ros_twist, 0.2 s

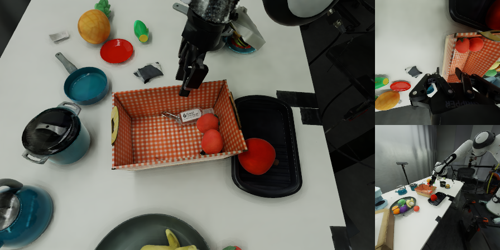R 684 -298 97, 38 12 -92, 26 94 23, 54. Camera 816 0 536, -20 -40 -89, -90 43 1

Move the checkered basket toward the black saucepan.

twist: {linear: {x: 0.014, y: 0.001, z: -0.030}, angular: {x: 0.00, y: 0.00, z: 0.00}}
gripper: {position: 0.055}
